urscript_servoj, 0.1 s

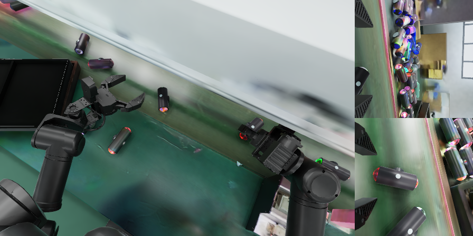R joints -28 -20 17 -101 -111 57 -84, 514 -119 89, 43 17 -89, -10 -97 -23, 76. L joints 16 11 28 -122 11 29 -36, 483 343 125, 93 -25 -28, -26 -97 1, 108. Camera 178 -1 780, 36 20 -91, 49 -87 0
servoj([-0.4887, -0.3472, 0.2940, -1.7602, -1.9442, 1.0019, -1.4622]) # right
rq_move(74) # right
servoj([0.2803, 0.1996, 0.4873, -2.1329, 0.1905, 0.5130, -0.6253]) # left
rq_move(0) # left

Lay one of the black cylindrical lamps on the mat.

servoj([-0.5561, -0.3515, 0.3323, -1.6581, -1.9611, 0.9073, -1.4540]) # right
rq_move(75) # right
